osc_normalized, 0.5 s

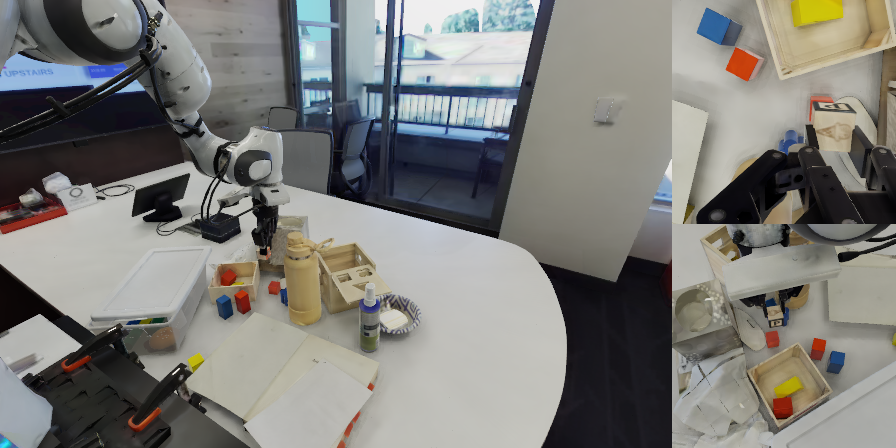R 623 59 164, -7 10 -99, 95 31 -4, 29. Camera 16 -546 658, 77 46 -45, 50 -86 -2

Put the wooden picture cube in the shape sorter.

[0.197, -0.359, 0.170, 0.005, -0.002, -0.132, 1.00]
